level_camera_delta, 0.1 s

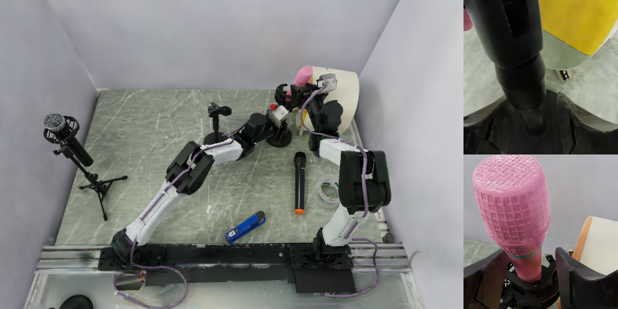R 252 700 705, -26 -19 95, 96 3 26, 52. L 226 893 677, 80 15 58, 59 2 -81, 46. Camera 961, 2 86 52, 100 -2 0

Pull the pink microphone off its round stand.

R495495507500501500499 L497510502497498502500
